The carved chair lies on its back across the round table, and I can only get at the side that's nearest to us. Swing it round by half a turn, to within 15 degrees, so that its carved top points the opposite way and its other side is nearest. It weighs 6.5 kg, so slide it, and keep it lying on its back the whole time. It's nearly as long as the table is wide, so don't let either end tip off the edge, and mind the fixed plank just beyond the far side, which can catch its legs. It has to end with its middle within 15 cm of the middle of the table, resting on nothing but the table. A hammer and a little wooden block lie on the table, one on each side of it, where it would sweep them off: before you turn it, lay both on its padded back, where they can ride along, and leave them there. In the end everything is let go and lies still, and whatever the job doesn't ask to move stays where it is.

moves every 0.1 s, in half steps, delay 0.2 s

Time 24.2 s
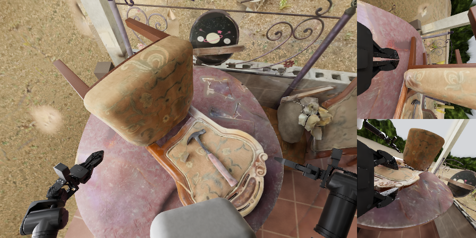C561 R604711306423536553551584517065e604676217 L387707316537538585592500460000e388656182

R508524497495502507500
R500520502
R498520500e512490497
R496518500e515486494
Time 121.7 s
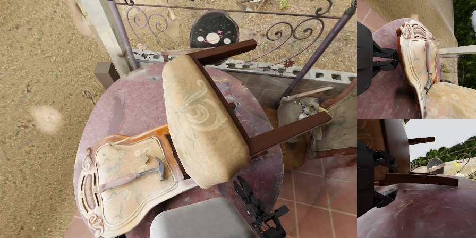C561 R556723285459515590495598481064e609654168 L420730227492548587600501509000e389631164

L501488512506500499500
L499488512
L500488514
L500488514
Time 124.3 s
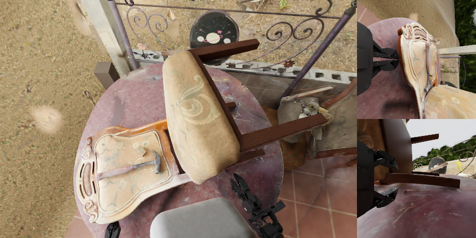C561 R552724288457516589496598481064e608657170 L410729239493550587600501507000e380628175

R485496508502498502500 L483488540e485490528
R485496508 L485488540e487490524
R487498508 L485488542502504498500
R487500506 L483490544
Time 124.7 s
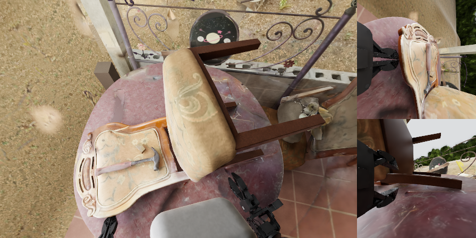C561 R550723289456515589496598481064e607659171 L406729245494551586600501506000e376627182

R487498508 L485488544e486492536
R485498508500498500500 L487488542504504500500e488492532
R485496508 L485490542
R485496508 L485490546502504498500
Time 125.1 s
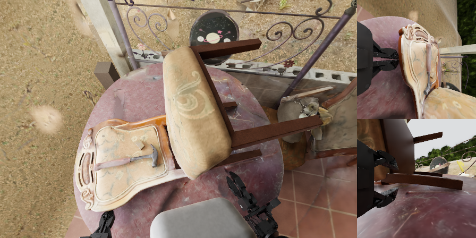C561 R548723290456515588496598481064e606660171 L402729251496552585600501504000e373626189

R485496508 L485488544
R485496508 L487488544502504500500e491492541
R485496508 L487490544504506500500
R485496508500498500500 L485490546504504498500
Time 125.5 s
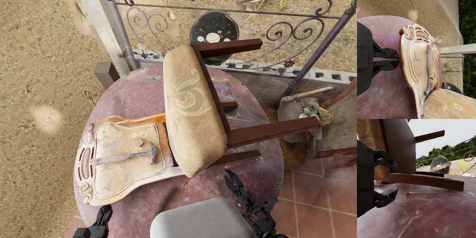C561 R545723292455516588497598481064e606662172 L398729257497553585600501503000e371624197

R487496510 L485488544502504498500
R485494510 L483488544
R485496508 L483486546504504500500
R485496508502498502500 L482486549
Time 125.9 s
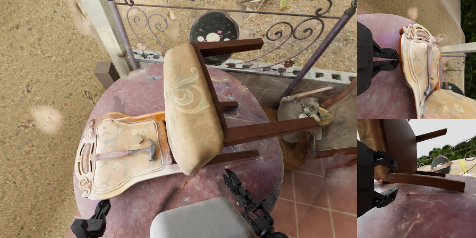C561 R543724294455516588497598481064e605663173 L394729263500555584600500501000e370621200

R487496508 L482484549504504502500
R487498508 L483484546
R487500508 L484484548504502500500
R487500508 L484484548
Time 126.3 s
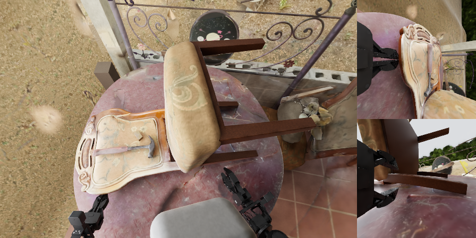C561 R541723295454515587497598481064e604665174 L391729269501556583600500498000e370619198

R489500507 L485484546504504500500
R493500505 L490484535e503494488
R495500505500498500500 L492484533
R495500505 L492484533
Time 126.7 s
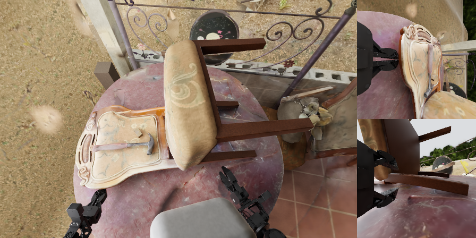C561 R539723296454515587497598482064e603666175 L388729274503557582600500496000e370617198

R494500503e492506497 L492484531
R494500501e489506495 L493484529504502502500
R500500502 L494488521
L498490514
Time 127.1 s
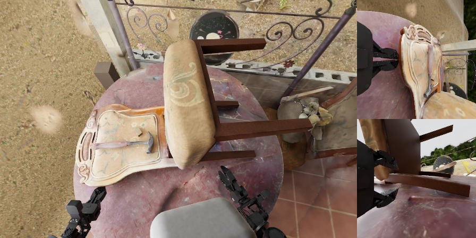C561 R538723297453515587497598481064e602667175 L387729277503557582600500496000e371617197

L497494508
L497494506
L497494506
L497494506
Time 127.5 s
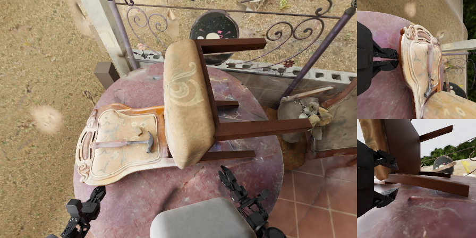C561 R538723297453515587497598482064e602667175 L386729277504557582600500495000e370617197

L497494506
L497496506
L499496506
L499496506
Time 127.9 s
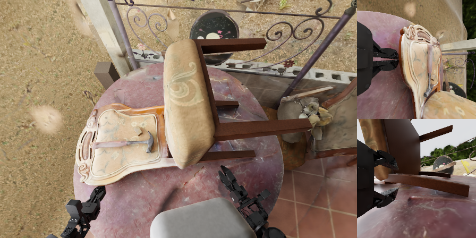C561 R538723297453515587497598481064e602667175 L386729277504556583600500495000e370617197

L499496506
L499496506
L499496506
L499496506
L499496506
L499496506
L499496506
R500500502 L496492515
L495488525
R498500504500498500500 L492486533502502500500
R495500507 L491484539
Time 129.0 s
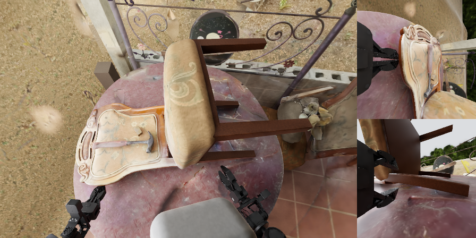C561 R538723297453515587497598481064e602667175 L386729278504557582600500495000e370617197

R493500509 L489484544504504500500
R491500509 L488484548
R489498509500498500500 L486484550502504500500
R489498509 L486484552
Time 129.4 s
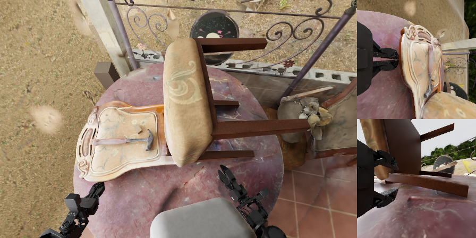C561 R537723299452515587498598481064e602668176 L384729283505558582600500494000e370616197

R489498509 L486482552504504502500
R489500507 L488482552504506502500
R489500507500498500500 L488482552504506500500
R489500509 L488482554
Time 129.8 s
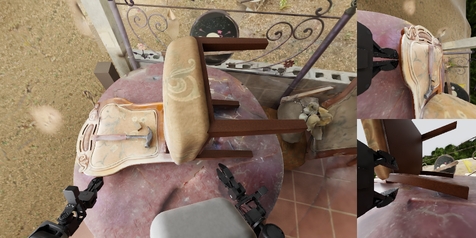C561 R535723300452515586498598481064e601670177 L381729289507559580600500492000e370617198

R489498509 L488482554504504502500
R489500509 L490482554504506502500
R489500509502498500500 L490482554506506499500
R489500509 L491482556506504499500
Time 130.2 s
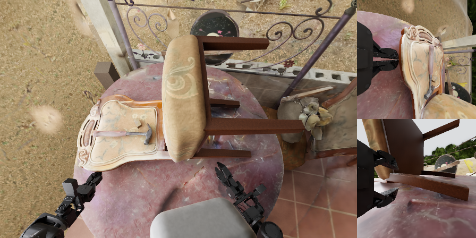C561 R534723302451516586498598481064e600671178 L378729295509560579599500489000e370617200

R489498509 L491480556506504499500
R489498509 L493480555506506499500
R491498509500498500500 L493480555506506499500
R491500509 L493480557506506499500
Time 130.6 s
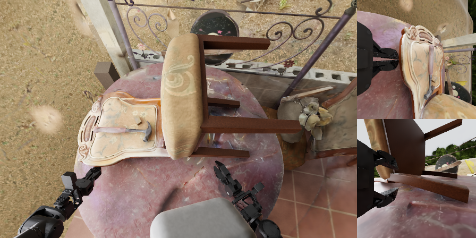C561 R532723304450515585498598482064e599673180 L375729302511560579599499486000e369619204

R491500509 L494480553506504501500
R491500507 L496480551506504501500
R493500505500498500500 L497482543506504499500
R497500504 L498482536506504499500
